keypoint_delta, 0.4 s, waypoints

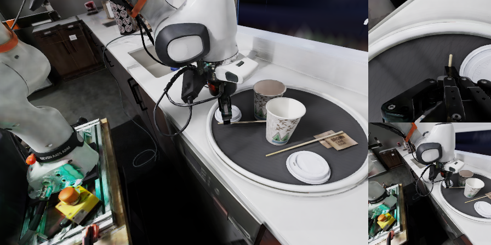R 73 388 416, 9 100 0, 6 0 100, 3. Camera 447, -10 67 74, 99 15 0

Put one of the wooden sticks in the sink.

R364463526512498503511499494
